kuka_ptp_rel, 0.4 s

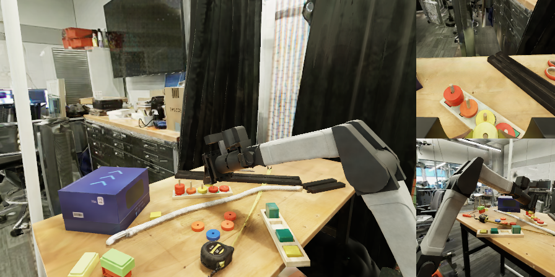R joints -2 120 99 -4 0 1, 606 -17 66, 91 -3 -41, -3 -100 -1, 32. Camera 67 476 393, 72 -66 -23, -68 -73 -2

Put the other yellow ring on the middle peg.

PTP_REL {A1 0.05, A2 -0.03, A3 0.35, A4 0.01, A5 0.11, A6 0.56}
GRIP(19.6)
